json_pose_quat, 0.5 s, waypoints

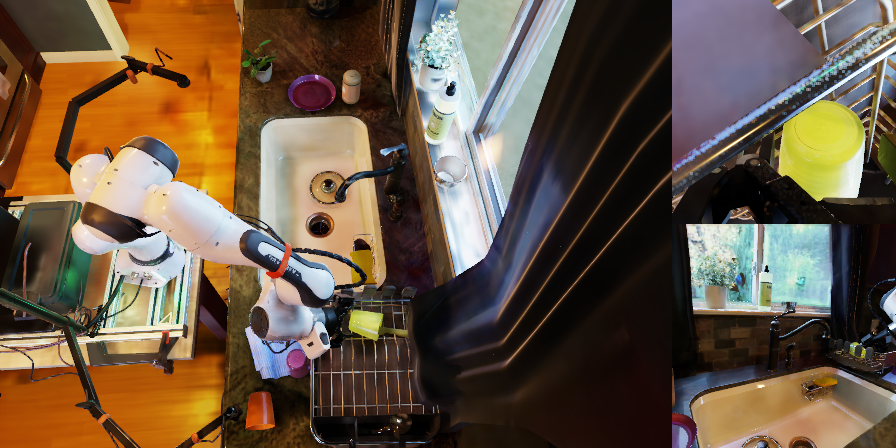R 602 -245 92, 66 19 -73, 29 83 48, 77. Camera 522 -549 1284, 3 45 -89, 100 -3 2
{"arm": {"position": [0.602, -0.245, 0.092], "rotation": [0.321, 0.227, 0.901, 0.184], "gripper": 0.077}}

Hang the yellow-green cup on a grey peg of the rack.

{"arm": {"position": [0.608, -0.245, 0.083], "rotation": [0.318, 0.232, 0.904, 0.169], "gripper": 0.076}}
